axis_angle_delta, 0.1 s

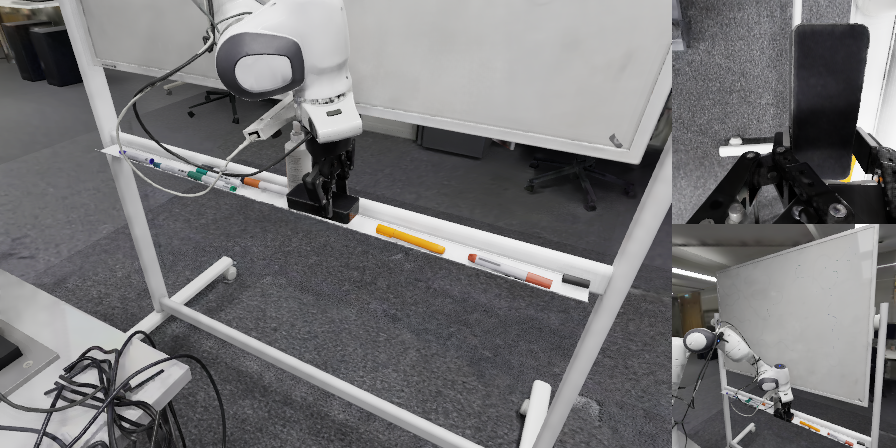R 486 -359 90, 16 -1 -99, 99 0 16, 53. Camera -91 -676 479, 73 40 -55, 48 -88 0

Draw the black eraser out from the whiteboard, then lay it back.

position: 4.6 -0.3 -1.2; rotation: 0.18 -0.74 -0.65 1.4; gripper: 1.2
